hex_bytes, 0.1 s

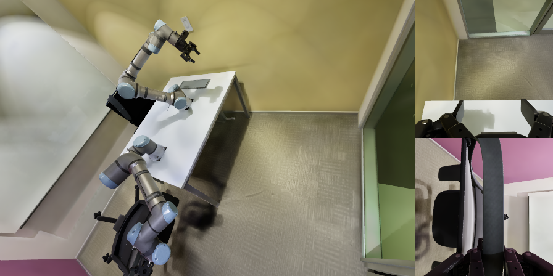R -794 830 28, -87 49 10, -47 -87 13, 27. L -334 544 1138, 45 87 -20, -42 1 -91, 88. Camera 970, -35 74 57, 91 42 0

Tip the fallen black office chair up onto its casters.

7F983E7FA8177F7805FF2800800800800800800001
